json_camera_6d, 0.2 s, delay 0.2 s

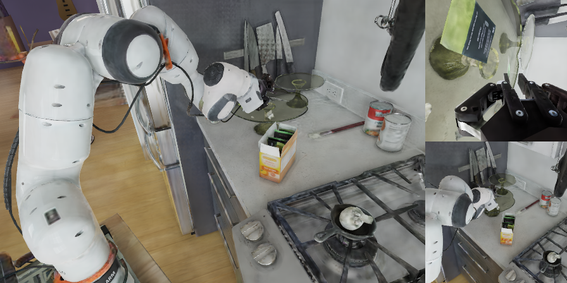R 227 -173 977, 66 3 75, 27 -94 -20, 21. Camera 576, -10 -83 -55
{"arm": {"position": [0.227, -0.173, 0.977], "rotation": [-0.697, -0.330, 0.636, 0.269, -0.943, -0.195], "gripper": 0.021}}

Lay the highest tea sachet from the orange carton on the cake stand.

{"arm": {"position": [0.231, -0.173, 0.979], "rotation": [-0.691, -0.336, 0.640, 0.267, -0.942, -0.206], "gripper": 0.030}}
